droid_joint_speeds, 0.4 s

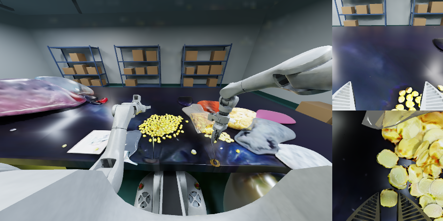R joints 25 -38 -143 -71 100 -57 18, 279 -355 15, 0 0 -100, 48 -88 0, 29. L joints 63 1 0 -108 0 62 -1, 521 230 189, 92 -1 -40, -1 -100 -1, 119. Base. Camera -244 24 566, 88 -1 -48, -1 -100 -1

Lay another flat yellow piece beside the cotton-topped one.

[0.09, -0.03, 0.00, -0.06, -0.01, -0.04, 0.05, 0.76, 0.00, 0.00, 0.00, 0.00, 0.00, 0.00, 0.00, 0.01, 0.000, 0.000, 0.000]
